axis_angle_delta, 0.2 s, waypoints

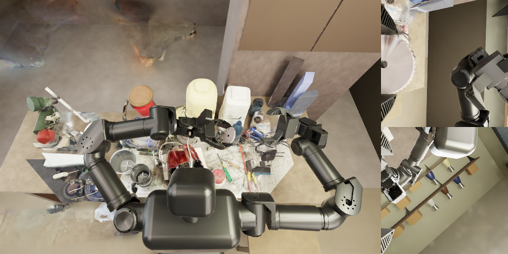R 282 -260 559, -16 95 28, 64 -11 76, 94. L 320 -182 406, -5 -94 -35, -100 5 1, 82. Camera -88 2 1229, 49 0 -87, -1 -100 0

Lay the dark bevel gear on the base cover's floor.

right position: 0.0 0.0 0.0
left position: 5.0 7.2 -6.9; rotation: 0.92 -0.39 0.03 16.4; gripper: 6.8
